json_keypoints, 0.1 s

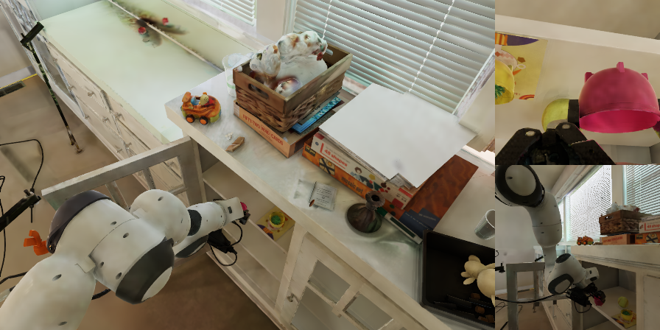R 708 -22 87, 69 0 -72, 0 100 0, 56. Camera 204 -373 1081, 54 34 -77, 53 -85 0
{"arm": {"points": [624.6, -21.6, 173.6, 707.6, -60.0, 87.1, 707.9, 15.8, 86.9]}}

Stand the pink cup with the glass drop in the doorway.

{"arm": {"points": [670.2, -28.1, 144.1, 756.1, -48.0, 60.7, 756.9, -12.1, 60.8]}}
